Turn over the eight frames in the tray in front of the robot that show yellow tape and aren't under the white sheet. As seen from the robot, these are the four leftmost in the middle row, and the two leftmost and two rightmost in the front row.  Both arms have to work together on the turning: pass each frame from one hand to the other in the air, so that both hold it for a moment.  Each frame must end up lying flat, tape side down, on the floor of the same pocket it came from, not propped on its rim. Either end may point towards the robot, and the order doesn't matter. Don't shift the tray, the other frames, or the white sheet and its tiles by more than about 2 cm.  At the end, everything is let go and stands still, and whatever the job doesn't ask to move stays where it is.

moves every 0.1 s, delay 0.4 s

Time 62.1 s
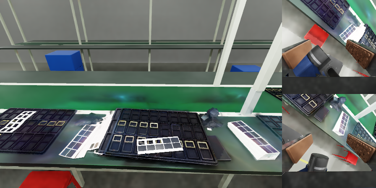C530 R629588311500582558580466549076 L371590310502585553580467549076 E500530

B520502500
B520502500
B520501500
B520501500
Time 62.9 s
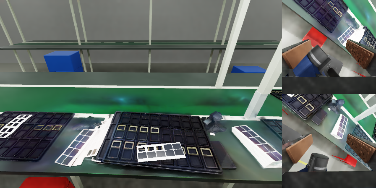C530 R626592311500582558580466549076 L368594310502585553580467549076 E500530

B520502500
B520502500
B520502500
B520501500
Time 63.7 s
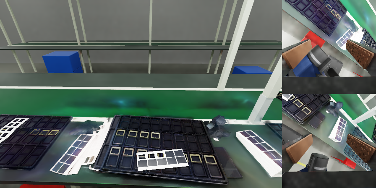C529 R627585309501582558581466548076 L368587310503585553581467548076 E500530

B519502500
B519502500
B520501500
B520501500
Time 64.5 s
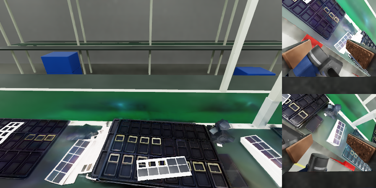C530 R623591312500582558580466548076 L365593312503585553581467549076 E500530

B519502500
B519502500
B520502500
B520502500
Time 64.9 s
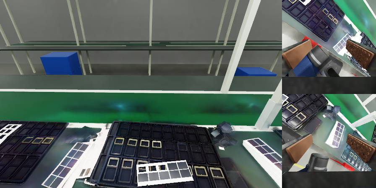C530 R627589309500582558580466549076 L369591308503585553581467549076 E500530

B520501500
B520501500
B520501500
B520502500
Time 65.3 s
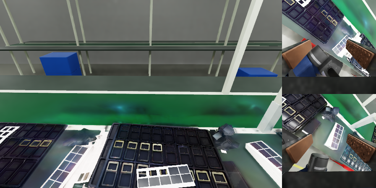C530 R626590309500582558581466548076 L368592309503585553581467549076 E500530

B520502500
B519502500
B519502500
B519501500
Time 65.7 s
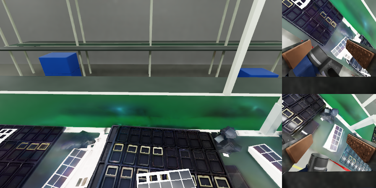C530 R630590310501582558581466548076 L371593310503585553581467549076 E500530

B520501500
B520501500
B520502500
B520502500
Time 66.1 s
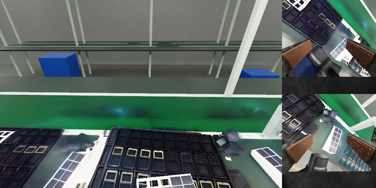C530 R627588310500582558580466549076 L369591308502585553580467549076 E500530

B520502500
B520502500
B520502500
B519502500
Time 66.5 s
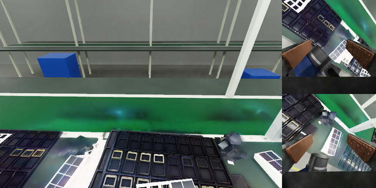C530 R628589313500582558580466549076 L370591310502585553580467550076 E500530

B519502500
B519501500
B520501500
B515501500
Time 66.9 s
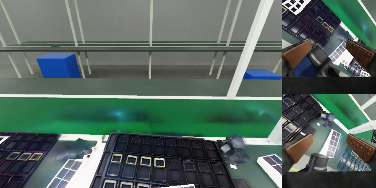C530 R627590316500582558580466549076 L369592315502585553580467549076 E500530

B510501500
B505501500
hold
hold
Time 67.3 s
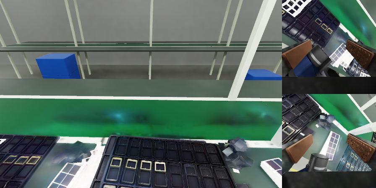C529 R624592314500582558580466549076 L366595313502585553580467549076 E500530

hold
E500637
E500637
E500591
E500525
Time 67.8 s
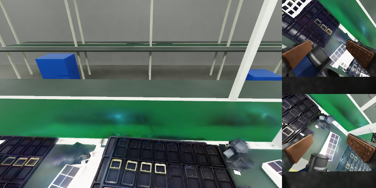C530 R630588311500582558580466549076 L372590308502585553580467550076 E500533

hold
hold
R501499500
R503497501500500499500
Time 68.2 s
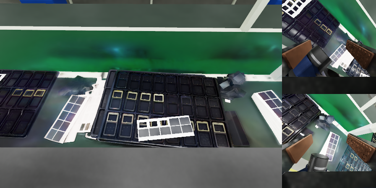C557 R627581307501582558581466548076 L369584309503585553581467548076 E500557

R507494503501500498500
R511491504501500497500
R512487506501499496500
R514484507500499495500
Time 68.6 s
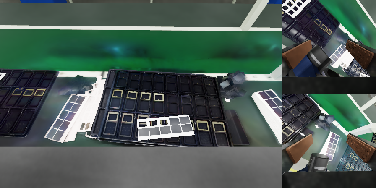C557 R628581307501582558581466548076 L369583309503585553581467548076 E500557

R516481508501500494500
R516478509501499493500
R513474512501498493500
R511472512500497492500
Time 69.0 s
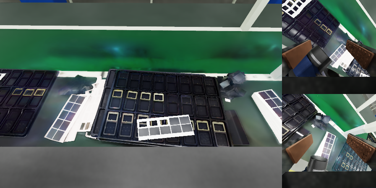C557 R632576309505581559579461547076 L369583309503585553581467548076 E500557

R508469514500497491500
R503467516500496492500
R497466518499495492500
R491467520499495492500
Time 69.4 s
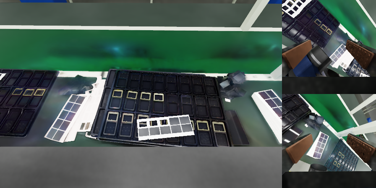C557 R638566314511579560574453548076 L369583309503585553581467548076 E500557

R483468522498494492500
R475471524497493493500
R469474526496492493500
R461479526496492493500
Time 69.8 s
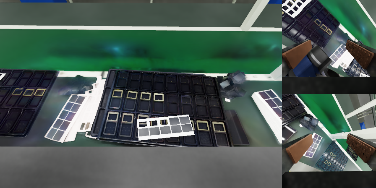C557 R638552322516578561565445553076 L369583309503585553581467548076 E500557

R452486526495491494500
R445492525494491495500
R440500523493491495500
R435507521492491496500
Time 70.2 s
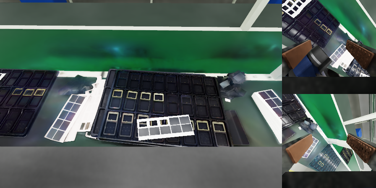C557 R627540333517579560553442562076 L369583309503585553581467548076 E500557

R431515518492491497500
R429523513491491498500
R428530507490492498500
R428535502490492499500
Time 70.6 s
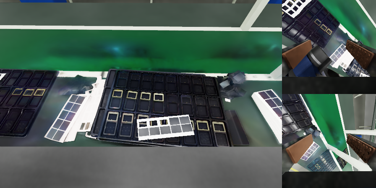C557 R602538344514583554541446573076 L369583309503585553581467548076 E500557

R429540497489492500500
R432543492489493500500
R435545487489494500500
R439545482489495500500
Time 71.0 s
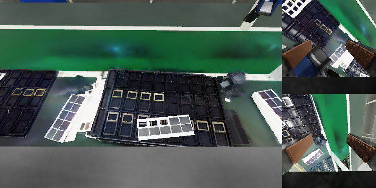C557 R571548350508590544530456585076 L369583309503585553581467548076 E500557

R444544478490496500500
R449543476491496501500
R454541474491496501500
R461536474491497501500
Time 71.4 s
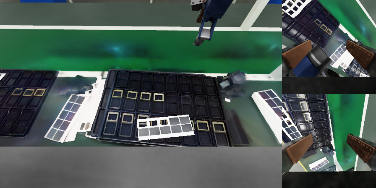C557 R542567346503596529522471593076 L369583309503585553581467548076 E500557

R466531474492498500500
R473525478494498500500
R479521482496498500500
R486515487497499500500
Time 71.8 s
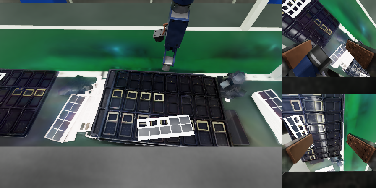C557 R520584337500599515517485597076 L369583308503585553581467548076 E500557

R492508492
R497502497
hold
hold
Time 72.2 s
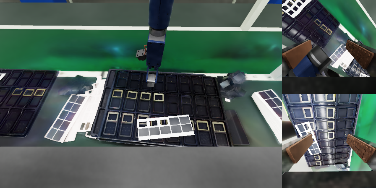C557 R509594328499600507515494599076 L369583308503585553581467548076 E500557

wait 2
R498501500499500500460 L503501500499497499489
R496502500499500500460 L505502501497494498489
R494503501500500500461 L507504500494491497492
R493504501500500500480 L509506497492489497500
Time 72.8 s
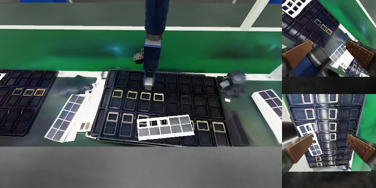C557 R507596327498600506515495599076 L369583308503585553581467548076 E500557

R492504501 L508507497491487497500
R491504501 L510508498491486496500
R491505501 L510508498490486496500
R491505502499499500500 L510507498490486496500
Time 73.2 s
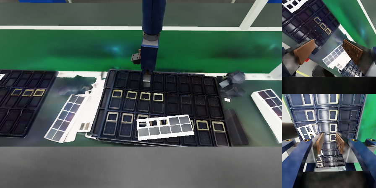C557 R505597327498600505515496599026 L372583310501586550573465559064 E500557

R490504502 L511505500492486496500
R491505501 L511506499492486496500
R491505501 L511505501492486496500
R491505501500499500500 L511505501491485495500
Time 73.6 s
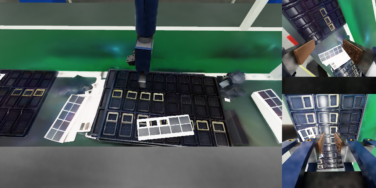C557 R501598328498600504515496599024 L377586310498592539555468577064 E500557

R491505501 L511505500492486495500
R491505501 L511505500492486496500
R491506501499499499500 L512506501492485495500
R491506501 L512506501492486495500
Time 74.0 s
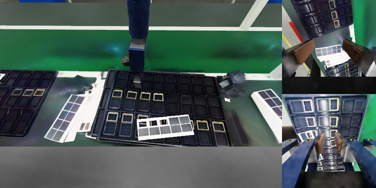C557 R497600328498600503514497599024 L383588310498596527533475591064 E500557

R491506501 L512505501492486496500
R492505501 L512505501492486495500
R492506501 L511506501492486495500
R491506501 L511506501492485495500
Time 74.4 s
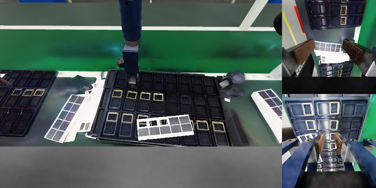C557 R493603329498600503513497599024 L388590311501599515509485598064 E500557

R491506501499499500500 L512506501492485495500
R492506501 L512506501492485495500
R492507501 L511506501492486495500
R492507501 L511507501493486495500
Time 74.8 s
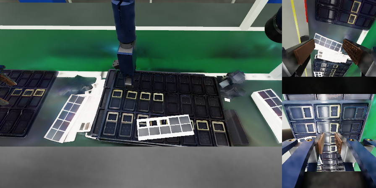C557 R490605330499600503513498599024 L393592312507600504485497599064 E500557

R492507501 L511507501493485495500
R492507500499499500500 L511506501492485495500
R493507500 L511507501492485495500
R493507501 L511508501492485495500
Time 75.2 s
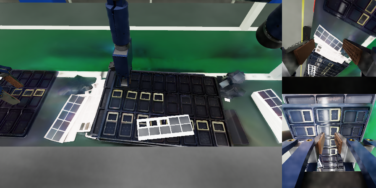C557 R486608330499600502512498599024 L399594312515599494463511592064 E500557

R493508501 L511508501492485495500
R493508500500499499500 L510508501492486495500
R493508500 L510508501492486495500
R493508501 L510508501492485495500
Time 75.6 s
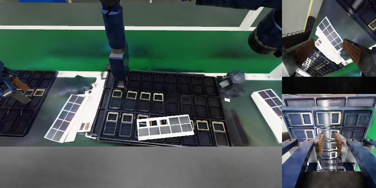C557 R483611331498600501512499599024 L404597313525596488444525579064 E500557

R494509501 L510509501492485495500
R494509500499499500500 L509509501492485495500
R494509500 L508509500492485495500
R495509500 L509510500493485495500
